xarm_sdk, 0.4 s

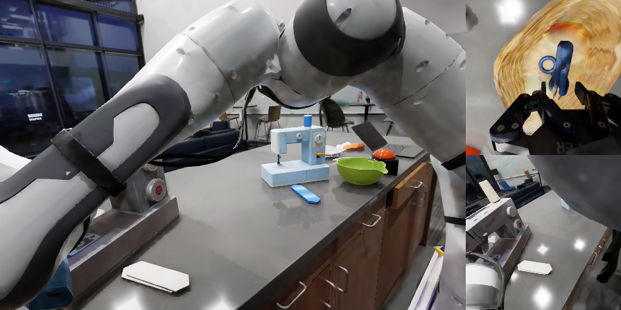R 414 622 43, 1 17 -99, -100 3 0, 53. Camera 31 491 414, 74 -63 -25, -66 -75 -7
arm.set_servo_cartesian([413.7, 622.4, 43.3, -179.9, 9.7, -91.6])
arm.set_gripper_position(515)

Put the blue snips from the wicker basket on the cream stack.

arm.set_servo_cartesian([415.5, 629.1, 19.3, -179.9, 10.1, -91.3])
arm.set_gripper_position(477)
